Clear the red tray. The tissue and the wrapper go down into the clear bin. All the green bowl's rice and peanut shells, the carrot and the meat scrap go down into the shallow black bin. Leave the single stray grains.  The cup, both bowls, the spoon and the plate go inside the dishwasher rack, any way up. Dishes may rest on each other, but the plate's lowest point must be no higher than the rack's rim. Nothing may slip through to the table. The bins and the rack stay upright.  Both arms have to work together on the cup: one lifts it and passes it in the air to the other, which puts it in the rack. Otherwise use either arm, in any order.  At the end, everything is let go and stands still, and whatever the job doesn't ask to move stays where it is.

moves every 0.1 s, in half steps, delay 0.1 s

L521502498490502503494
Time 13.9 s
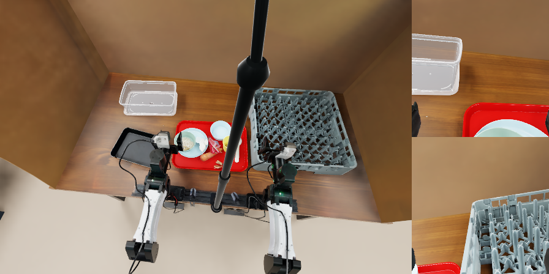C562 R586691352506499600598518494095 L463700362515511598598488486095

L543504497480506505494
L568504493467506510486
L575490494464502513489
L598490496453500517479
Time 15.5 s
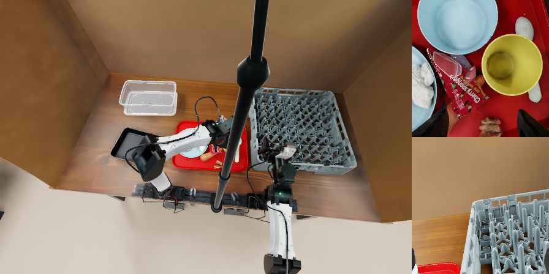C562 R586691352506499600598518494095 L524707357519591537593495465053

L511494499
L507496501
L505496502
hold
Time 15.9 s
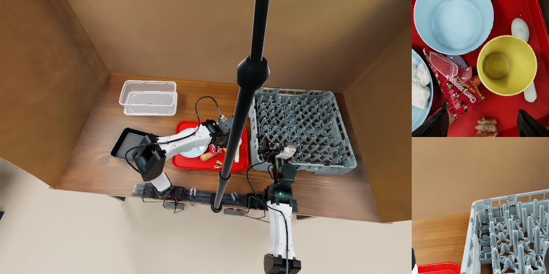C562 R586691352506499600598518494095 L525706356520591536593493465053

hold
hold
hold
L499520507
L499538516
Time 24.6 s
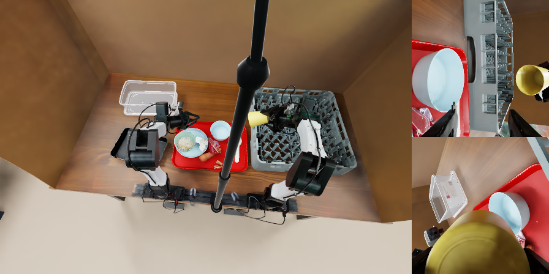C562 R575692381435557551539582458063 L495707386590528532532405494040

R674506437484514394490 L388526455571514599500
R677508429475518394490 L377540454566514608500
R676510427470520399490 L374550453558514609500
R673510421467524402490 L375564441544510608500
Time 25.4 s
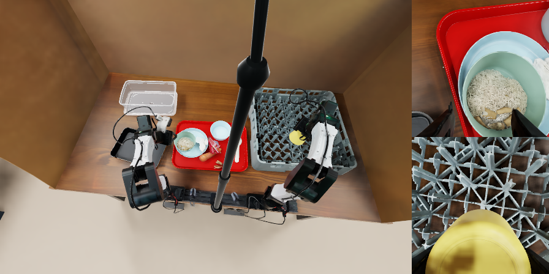C562 R625699363522591534577505436063 L461718368544576549589473462044

R510542475494504492490 L488512488502502513500
R501520479 L495510489501500506500
R499504485 L497508490
R496502488 L499508489
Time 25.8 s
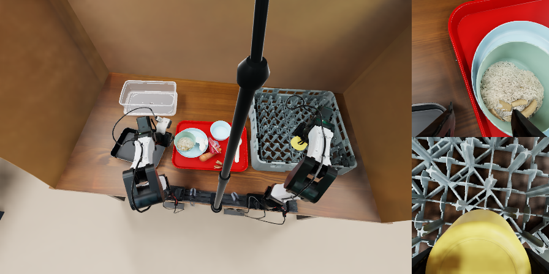C562 R627706361528592529576498435063 L459719367539578549590480461044

R496502488 L499502494
R495502489
R496500491
R497498495
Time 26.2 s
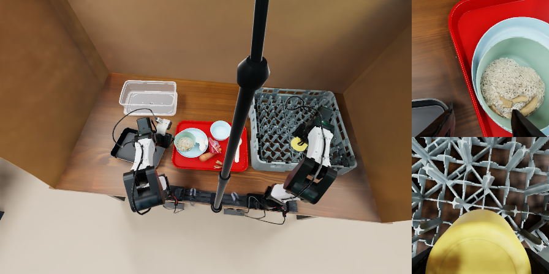C562 R627706360528591529576497435063 L459719366538578549590481461044

hold
hold
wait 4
R501508506 L508514507
R505514511 L515528513
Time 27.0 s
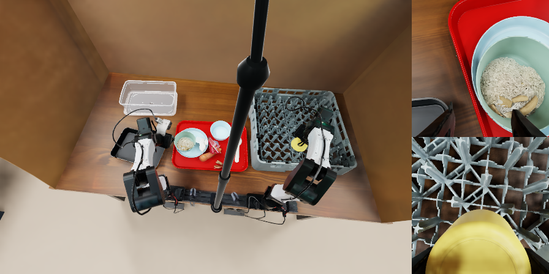C562 R627706359529591529575497434062 L459720366538578550590482461044

R504534507 L526550521
R501554502 L536568523492500497500
R496570496494500505490 L537574526489498496500
R496572496494500505490 L534572528487496497500
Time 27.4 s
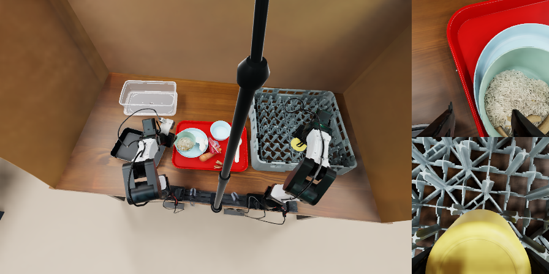C562 R628709360530590532575498434062 L462726372538576553590485458044

R496574497494500505490 L527562527487494497500
R496574496494500505490 L521554521487494497500
R496570496492500506490 L515536508490496498500
R496564496492500506490 L512522501493496499500
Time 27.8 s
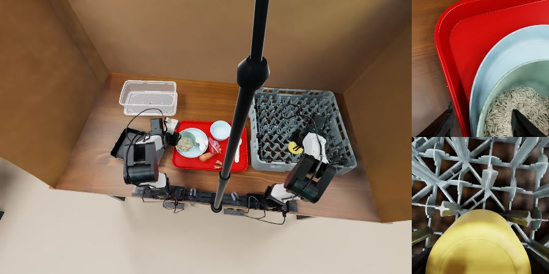C562 R628719360530590532575498434062 L465735377537577551590483460044

R496544497494500505490 L508510498
R496530496496500504490 L507510496
R497518499 L507508496
R497516499 L508508498
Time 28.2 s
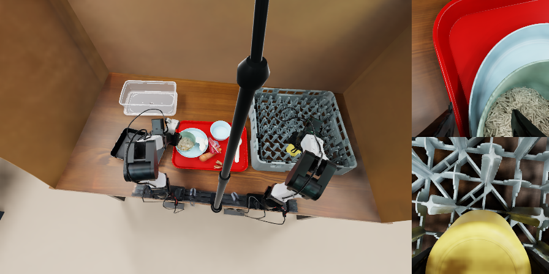C562 R628724360530591531575498434062 L466736377537578551590483461044

R497514499496498504518 L503510501496500497460
R497514499496498504518 L496512502497500499460
R498512501496498502514 L496508502497500499479
R498508501 L500506500499502498494
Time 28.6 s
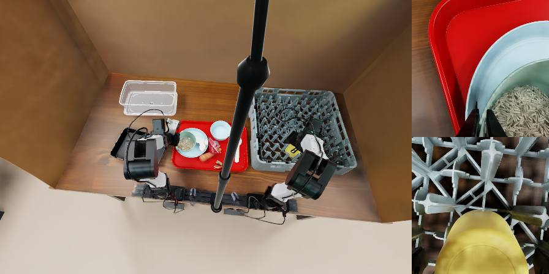C562 R628725359529591530575498434079 L466737377537578550590482461007

L500504500500502500494
L500506500498502501494
L499506498
L497504499
L500504500
L500504500
L499504498
L499504498
R500478500 L500484504504502498494
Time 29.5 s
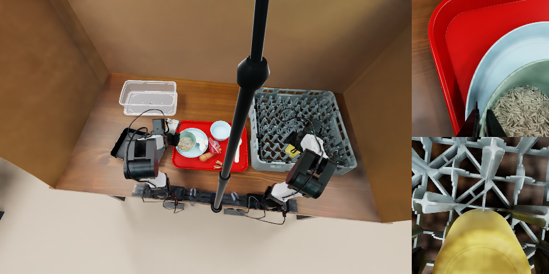C562 R628726359528591529575498434080 L467737377537578550590482461007

R500456500 L501464511508502498494
R500412504502500499505 L500422513513502498494
R504372512507498496505 L501378520517502498494
R483368529513486496494 L480360532523498502494
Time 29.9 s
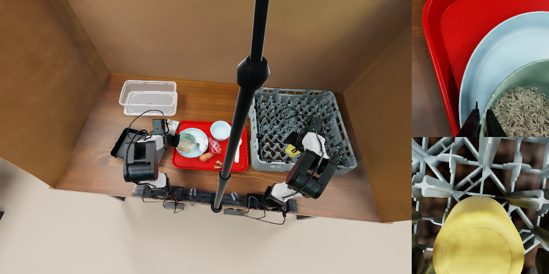C562 R626722357525594524575497434083 L467735374538580546590480462007

R461384539517472498492 L459368534524496504494
R403430548514446506478 L419414511516490510494
R361460557512424512482 L389444497512488514494
R332474563512408516473 L372458489512488519494
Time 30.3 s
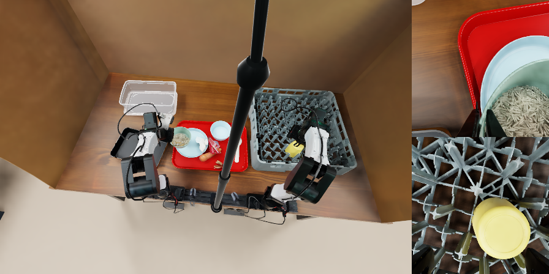C562 R618709362519593531585500447063 L457722374532580550593483469007

R323480561512402519481 L369458491514492520494
R319486558512402519491 L367458492513494522494
R317492559510406520500 L366462490511494523494
R318504561509420518500 L366468486510494524494
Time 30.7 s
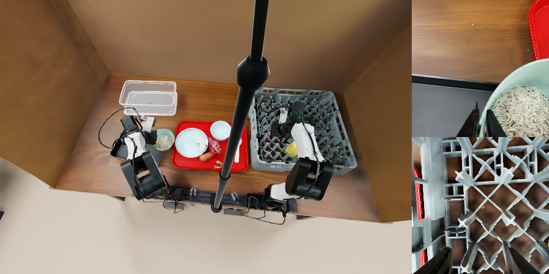C562 R590710371493593536599509495041 L434721369517584552598491482007

R322510563510434515500 L365470484508494525494
R332522556508456512500 L362470483506494526494
R343530553504474509500 L358472483503492525494
R382526540502492508500 L371472483501494529494
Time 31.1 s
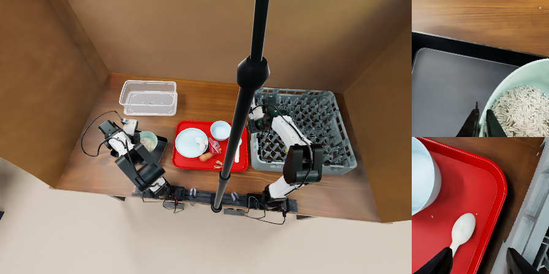C562 R561716381475591532594515532041 L412720364504585552600501491007

R416516533501502506500 L388474486497496535494
R459498525502508504500 L425472497491506549494
R479486521505508502500 L449470505483514564494
R491480518504508500500 L475472508478516569494
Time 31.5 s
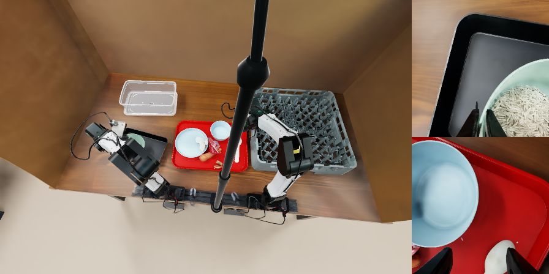C562 R548722383471591529592518535041 L397720362488587549598517493007

R495480516504506500500 L497474504474516569494
R494480514504504500500 L505482497471512563494
R494482514 L504484496471508563494
R494486510 L503484496471506563494
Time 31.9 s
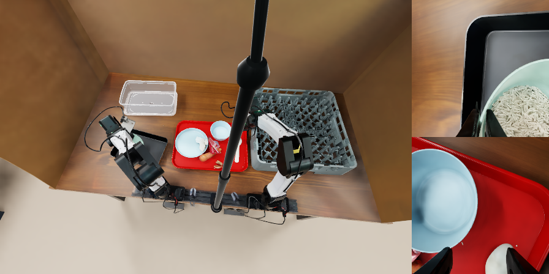C562 R548721385471590531593518534041 L399719366466585541586545478007

R497492504 L504480494471504563494
L504474494469502564494
L504470494470500566494
L504466496471498568494
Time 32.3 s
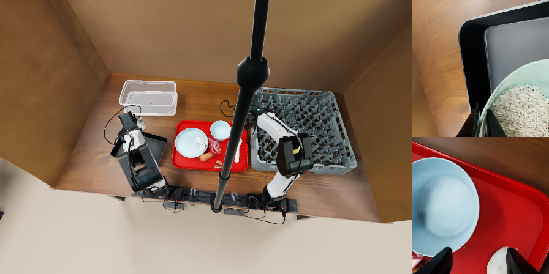C562 R547720386472590532593517533041 L404720368446577533568563463007

L504468494470496566494
L505472491467492565494
L506472490467492565494
L507468492468490567494
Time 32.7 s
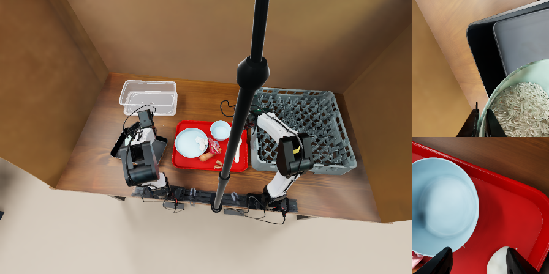C562 R547719386472590532593517533041 L409718371426563525546574450007

L510464493468490567494
L509458496471488568494
L510446502476488570494
L507440510484488563494
